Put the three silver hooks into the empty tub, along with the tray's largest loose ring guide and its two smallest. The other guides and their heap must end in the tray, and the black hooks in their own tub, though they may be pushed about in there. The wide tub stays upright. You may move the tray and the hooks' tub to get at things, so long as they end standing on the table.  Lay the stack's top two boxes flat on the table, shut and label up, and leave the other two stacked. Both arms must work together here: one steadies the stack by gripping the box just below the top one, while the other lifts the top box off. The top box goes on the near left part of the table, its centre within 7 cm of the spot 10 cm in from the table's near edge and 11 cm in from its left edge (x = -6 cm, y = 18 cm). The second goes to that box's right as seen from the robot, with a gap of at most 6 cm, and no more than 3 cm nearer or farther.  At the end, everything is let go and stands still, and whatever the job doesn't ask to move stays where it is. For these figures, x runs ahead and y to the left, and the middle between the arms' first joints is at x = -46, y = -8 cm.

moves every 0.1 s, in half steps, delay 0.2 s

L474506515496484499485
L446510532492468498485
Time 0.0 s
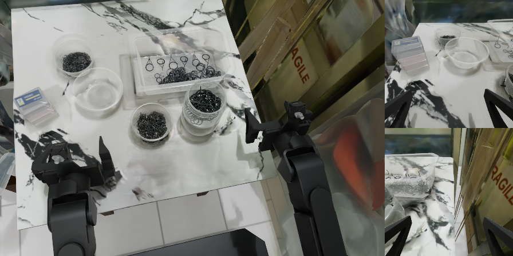C568 R560658325478534591597501523099e598658210 L454662302484538591598499518099e467658183

L467506532497480495493
L470506528499482496500
L455518521492474498500
L459514528493476496500
L483500523499488496500e493498533
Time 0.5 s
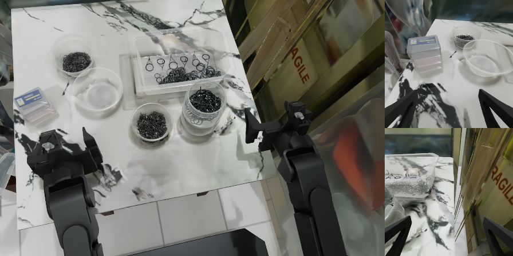C568 R560658325478534591597501523099e598658210 L443665308464544582592499540084e470659192

L479506512498488500500e487498522
L481510514496490501500
L474506515496490501500
L477498513498492502500
L478500510498490502500
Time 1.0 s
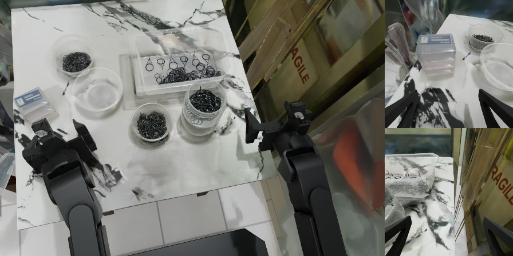C568 R560658325478534591597501523099e598658210 L439667312458546578588498548084e471659198

L478504508498490500500
L483502511498492498500e486496519
L486502509498490498500e486496519
L494500511
L489496506
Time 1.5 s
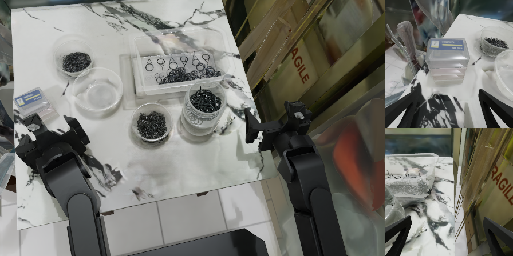C568 R560658325478534591597501523099e598658210 L436668313452548574583498555084e470659202

L489498502
L489496502
L489496502
L489494502
L491496502
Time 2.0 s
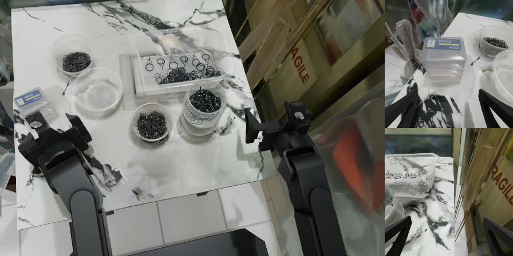C568 R560658325478534591597501523099e598658210 L436668314452548574583499555084e470659203

L494498501
hold
hold
hold
hold
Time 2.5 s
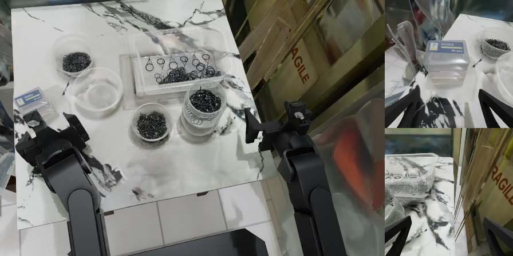C568 R560658325478534591597501523099e598658210 L435667314451547573583499556084e468658205

L491500512
L485498523
L481498525
L487500514
L490506508
L488504508
L485500511e480494510
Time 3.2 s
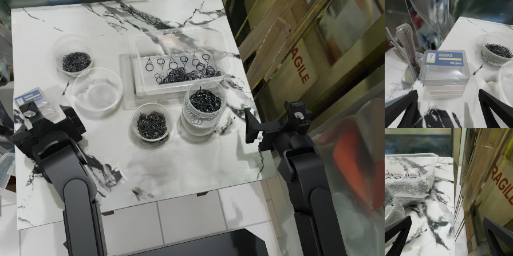C568 R560658325478534591597501523099e598658210 L432667319451547573583500555084e466657209

L483500511e480494510
L487500512
L495502513500502500500
L496502507
L496502501
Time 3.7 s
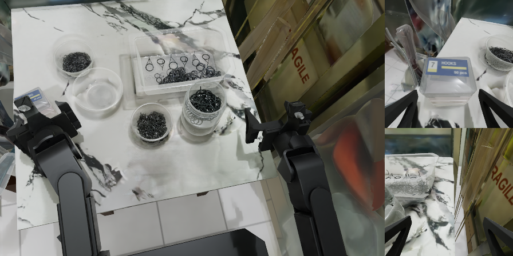C568 R560658325478534591597501523099e598658210 L429667322451547574583500555084e463656211

hold
L500502500500500498495
L502502500500500498495
L500500500500500500490
L500500500500500500490
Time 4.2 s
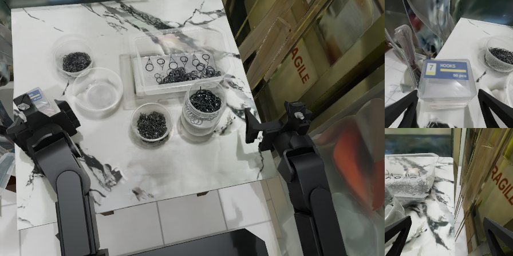C568 R560658325478534591597501523099e598658210 L429667322452547574583500555077e463656211

L500500500500500500490
L500500500500500500490
L500500500500500500490
L500500500500500500490
L500500500500500500490
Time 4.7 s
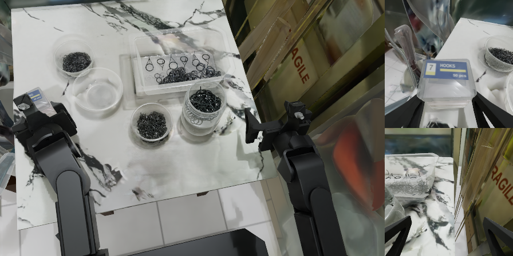C568 R560658325478534591597501523099e598658210 L429667322452547574584500555060e463656211

L500500500500500500495
L500500500500500500495
L500500500500500500495
L500500500500500500505
hold
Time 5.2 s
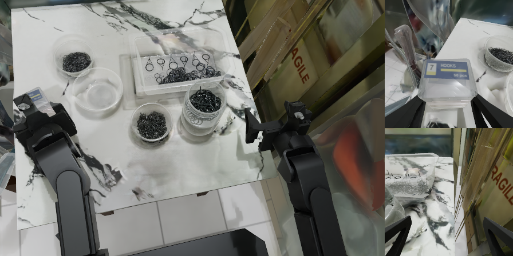C568 R560659325477537590597501524099e600658211 L429667322452548574584500554059e461656209

hold
R496500481489490496500 L503484495500506500500
R492500461479478492500 L506468489500512500500
R491484453482474488500 L510468473502522500500
R488488448481472486500 L514480462504534503500
R463492445484470490500 L514494454501534504500
R451494449488472489500 L511492457501530504500
R456498458491480494500 L512484474504522503500
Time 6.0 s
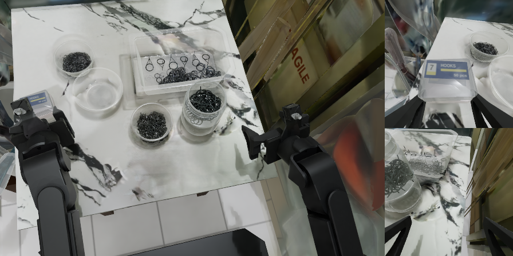C568 R555660314463556574589500545099e606656211 L433665316473549583595499531059e454655201

R453498463495482497500 L507486477504520503500
R443502459495480495500 L513490476504524501500
R430502455495476495500 L507496469501522504500
R455498472496486497500 L503496478500514502500
R452496476498488500500 L504492482502514502500
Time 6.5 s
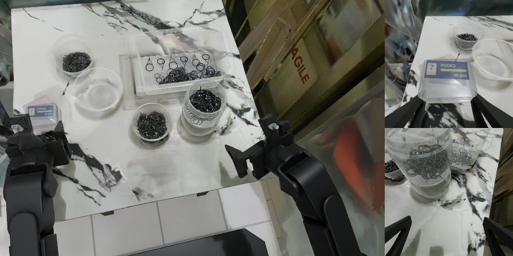C568 R543662305455563563581499559099e606656213 L436665311489548587599499513059e445652192

R437498468498482500500 L512492482502522500500
R418496460498478502500 L508498473500524502500
R449492479500486502500 L500498480499514504500
R448492483502484502500 L504502482500514502500
R437496477502480502500 L514502481502522500500
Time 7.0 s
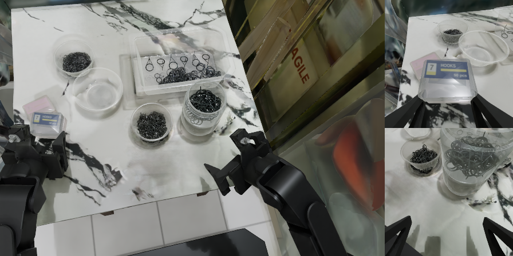C568 R532663298449566555573500569099e603657214 L438665307503548588600500497059e438649187

R421500469499476504500 L505508475500522502500
R447502481499486504500 L500512480496512501500
R448506485501484504495 L506514481496516501500
R436508476501478506495 L517512479498526500500
R428510475501476506500 L505516477497524504500
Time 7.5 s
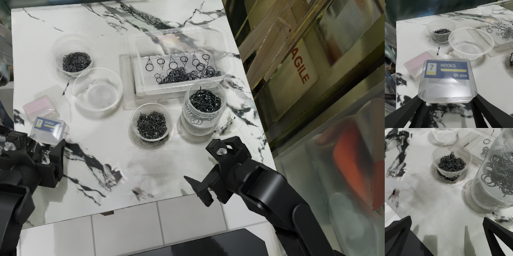C568 R520663292440564547561499579097e600658217 L442664303520546587598499479059e431644184

R426506474502474509500 L503516476498522502500
R424508474504472509500 L513516476496526499500
R433508478502476509500 L508514479496524501500
R433512480500476508493 L504512482498524502500
R426514480502472509493 L508508483500528500500
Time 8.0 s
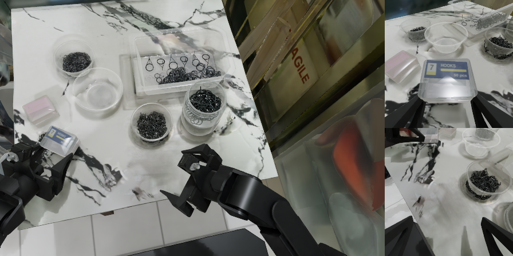C568 R503664285426558535542500591094e597658222 L445667297539547579590499456059e423638183

R436514484501476506500 L503510484498522502500
R437518489499476506500 L501512484498522502500
R429522487501470506500 L510508480500530500500
R444522494500478502500 L502510488498520502500
R445524499497476504500 L499512487497520504500
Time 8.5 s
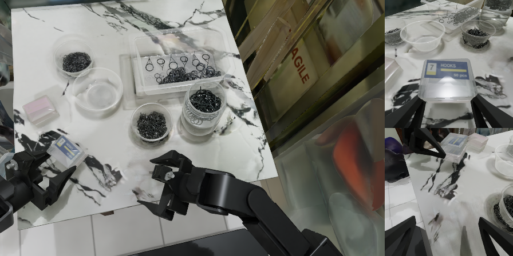C568 R488667281416552517519499598087e592657232 L449668292559545567575499434059e417633187

R434530492497468505500 L511512478500530502500
R448528503498478500500 L503510486498520502500
R448528503498478502500 L499510487498520502500
R444534496499472504500 L508510481500528502500
R450534504500478498500 L502510488498518502500
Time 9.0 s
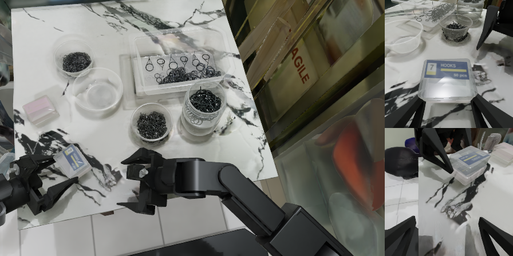C568 R476671280411546498497500600087e585654245 L451669288572545552559500419059e413629193

R474516505498492498500 L505508487498522502500
R493512496 L511512476500534502500
R495506493 L510508480500536500500
R495506493e502494511 L512506480498534500500e472452553
R495504495e502494511 L506506489498520502500e472454537
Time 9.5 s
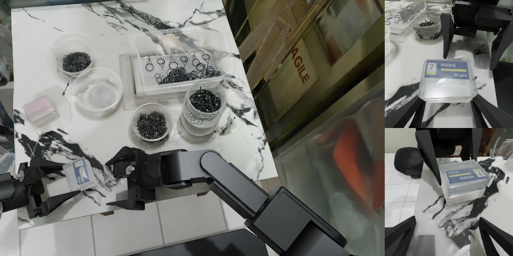C568 R470674281412546490488499599087e580651253 L454672282584546530534500406059e411625201

R499506494 L498514481496518507500
R502502509 L504516482500518502500
R503500507 L511514486498518500500
R501500504 L504510491500516502500
R503500505 L501512494500508502500e491476523
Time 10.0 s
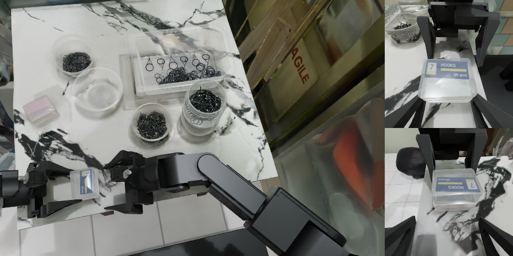C568 R469675279412547489487500599087e580651253 L457674279588545514517499401059e407618209

R504502503 L499516496e493480515
R504502501 L492522490
L493514494
Re504496509 L496506497
Re504496509
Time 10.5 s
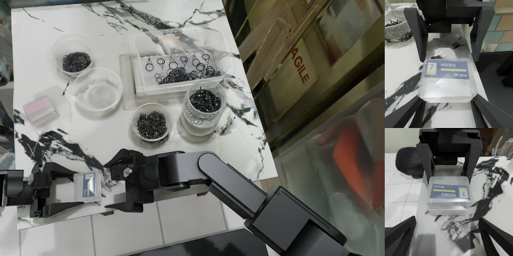C568 R469675280412547489488500599087e580650254 L457677278588546511513499401059e406615213

hold
hold
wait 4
R488502498
R480506498
R476512497
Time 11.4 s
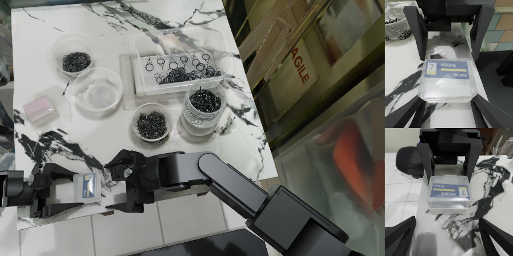C568 R469675280412547489488500599087e580650255 L457677278588546511513499401059e406615213

R481508494
R478502489
R475502491500498500500
R473504492e479492514
R473502492e479492514
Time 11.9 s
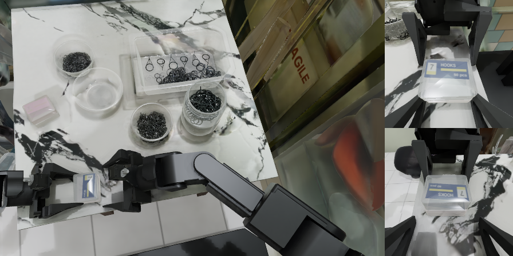C568 R467678280413548490488499599087e579649256 L457677278588546511513499401059e406615213

R477504491
R484504490
R486500489
R488498491498498502495
R488498491498498502495
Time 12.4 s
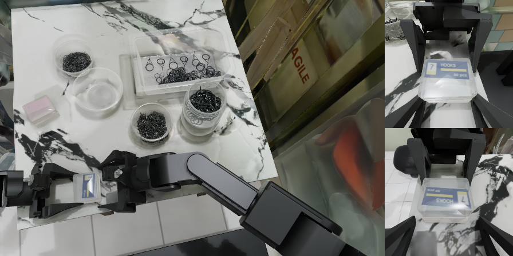C568 R465678280413548489487499599087e577648257 L456677278588546511513499401059e406615213

R489498494498498500494
R491498494500498500494
R494498499500500500494
R498500498500500500494
R498498498500500500494
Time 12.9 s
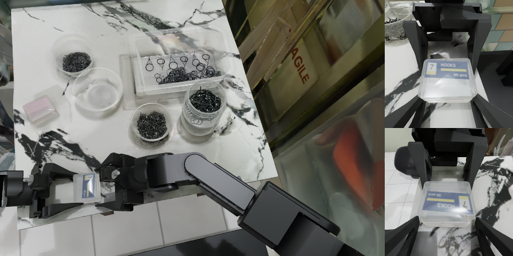C568 R463678279413547489487500599075e576648257 L456677278588546511513499401059e406615213

R500500500500500500494
R498500500500500502494
R500500500500500500494
R500502500500500500494
R500500500500500500494
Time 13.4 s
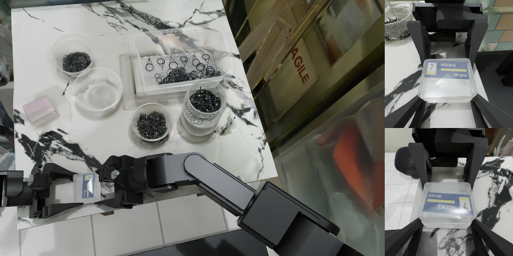C568 R463678279412547489487500599062e576648257 L456677278588546511513499401059e406615213

R500500500500500500494
R500500500500500500495
R500500500500500500495
R500500500500500500507
hold
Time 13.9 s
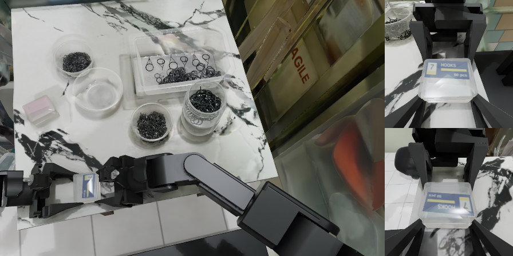C568 R463678279412547489487500599060e576648257 L456677278588546511513499401059e406615213

hold
hold
L502500500500502500516
L502500500500502500516
L502500500500500500510
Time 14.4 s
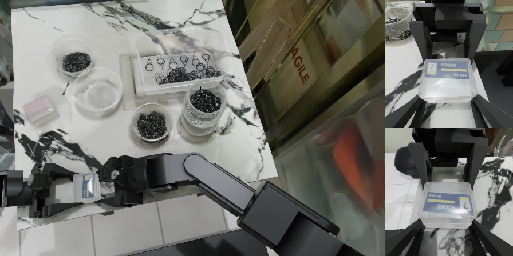C568 R463678279412547489487500599060e576648257 L456677278588546511513499401064e406615213

hold
hold
hold
L502476500
L500454500
L497460504
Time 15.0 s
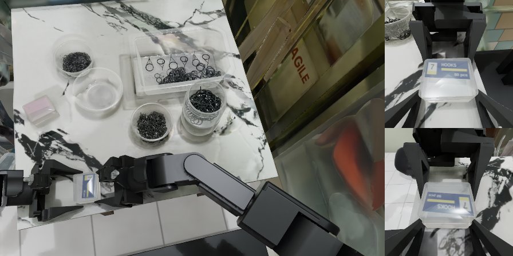C568 R463678279412547489487500599060e576648257 L457677278588547510513498401074e406614213

L498484500
L504496499500502500495
L506498499500502500495
L506498499502500498490
L506498499502500498490
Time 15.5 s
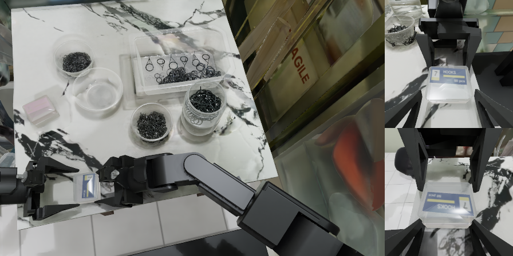C568 R463678279412547489487500599060e576648257 L456672278588547511513499401068e405613212

L505498497500502500490
L502498500500500500490
L502498502502500500490
L502498502500500498495
L502500500500500500495
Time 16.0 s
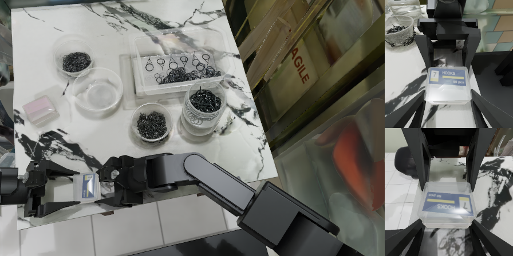C568 R463678279412547489487500599060e576648257 L456672278588547511513499401059e405613212

L500502500500500500495
L502498500500500498505
hold
hold
L498480500
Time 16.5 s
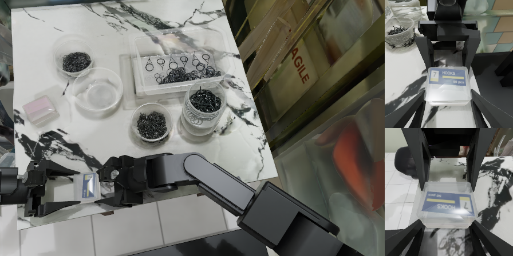C568 R463678279412547489487500599060e576648257 L456671278588547511513499401059e404612211

L498460500
L469460500
L440476494e471444500
L420494491e470436506
L414508490496498507500
L440514494495496505500
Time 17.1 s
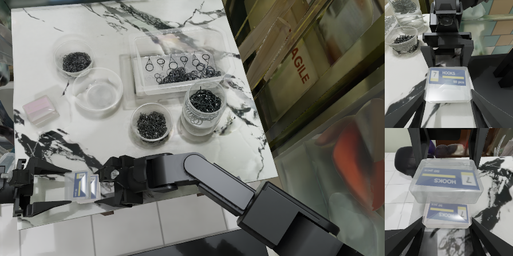C568 R463678279412547489487500599060e576648257 L450664277589544510511501401059e402608211

L458524495
L462530498
L464534496495496503500
L478530499
L489526502
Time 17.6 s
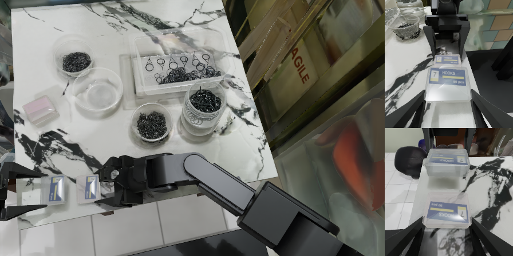C568 R463678279412547489487500599060e576648257 L438670276588546511512499401059e400603214

L499524504
L505524505
L503518505
L502518502
L502520502
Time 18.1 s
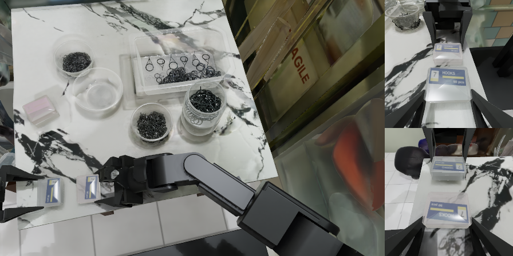C568 R463678279412547489487500599060e576648257 L437674276588547511513499401059e401604215

L504522503
L506516501
L504510501
L504506503
L504506503
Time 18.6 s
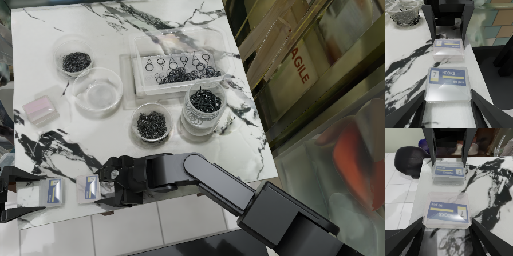C568 R463678279412547489487500599060e576648257 L437676276588547511513499401059e402605216

L504508501
L504508501
L504506501
hold
hold
hold
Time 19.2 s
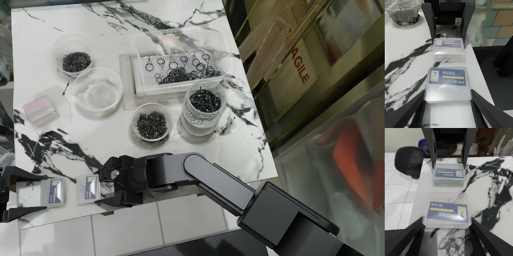C568 R463678279412547489487500599060e576648257 L438677276588547511513499401059e402605217

R500500500500500500523 L500500500500500500523
R500500500500500500523 L498502500500500500523
R500500500500500500514 L500500500500500500514
hold
hold
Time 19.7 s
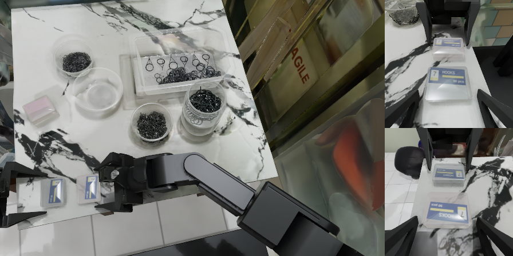C568 R463678279412547489487500599081e576648257 L437677276588547511513499401081e402605216

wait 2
R508466502 L502466502498494500500
R515432505 L503436505496490499500
R519414525502512502495 L496434507498484500495
R526424542504522501495 L485458503491474504495
R528446532502520502494 L489480496491478504500
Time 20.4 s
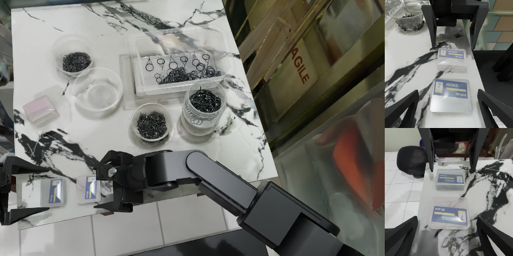C568 R464669281414550490489501599080e576649257 L440669279587547516521495402079e401605213

R532460533498524498494 L492480500493478503495e489490467
R535462546497532493494 L491478504489472502495e484476468
R526464534500522500494e517502497 L480496488488486510500
R522460533502520500494e512500501 L488494487487482503495
R529464545502528492494 L496492497485474505495
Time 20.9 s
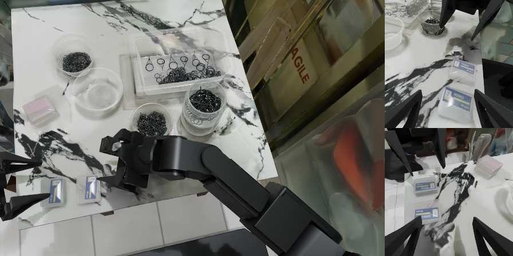C568 R469658292416553511514502599067e578650254 L440663282581549532544485411071e398604205

R525466536503522496494 L493496484488486508500
R520460541500522500494 L495492483487484501500
R521464554497528495494 L496490497485476503500
R514462542500520500494e494490517 L501492488491486506500
R512462548502520498494e496486528 L500490490489484502495
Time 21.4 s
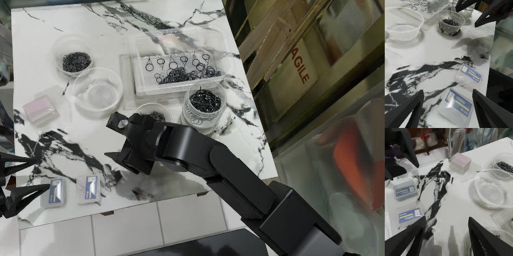C568 R475653303425560527535502594056e577650255 L439662285573554542561478424067e397600201

R518466559500526492494 L500488500485478503495
R516474548501520494494 L501488496491486504493
R508478549498520498494 L503488496491486502491
R517486567494526491495 L499492506485476503493
R513488564493522492500e491472543 L502488502489484502500
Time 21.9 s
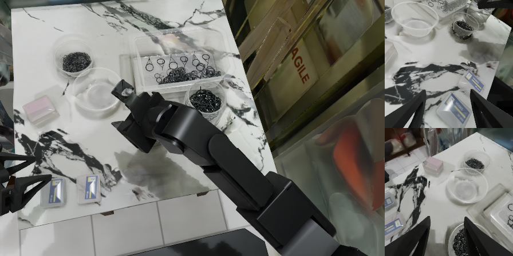C568 R479647316436564542555501583043e573646260 L439660288562560551576471442054e395597198

R517490567495524493500e494468548 L503488507491486502494
R519500565494524489500 L494492519487476503495
R520510559494520489500 L501488516491482502500
R520508559492522490500 L506484532492484500494
R527504567490528490500 L502488549490478500495
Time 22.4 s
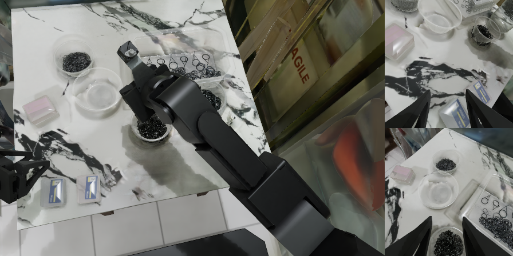C568 R483645330449570550570500571041e569641267 L438660292551567554586468459048e395597198

R523500558493522494500e496466540 L510484549496484497500
R532508554493524494495e504468538 L510488549495482497492
R544522554492526488495 L495492562490474500495
R549528551492524488494 L504486558494482499500
R551530548489524492494 L500490559494482499490
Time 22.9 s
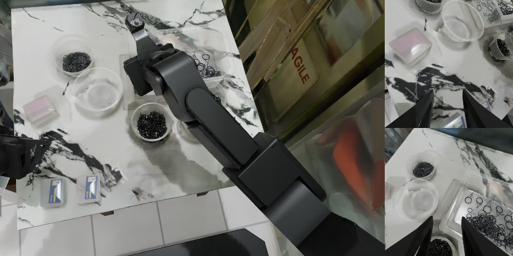C568 R489646344465576555585501552036e566635274 L438659305538574556592465483036e398602206

R560528554489528494494 L483500560489474502495
R555522548491524494494e515476528 L488498557494478501492e522526543
R555522548491526494494e514472530 L496498556492480500495e527526547
R562526554492528490494 L485500560488472499500
R560530547492524490494 L488492559494478501500
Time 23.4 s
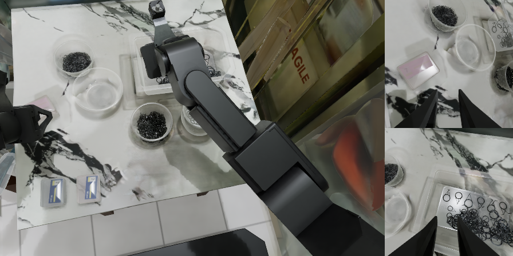C568 R498651353478581554594502535024e565631278 L436660317527579554594466503024e403607218

R539520527495512495500 L489494561493478503500
R524506513498506498500 L481506563485470503500
R516500510 L494504550490480500500
R516500510e518486514 L495502554492480500500
R516500510e519484516 L477508559485472503500
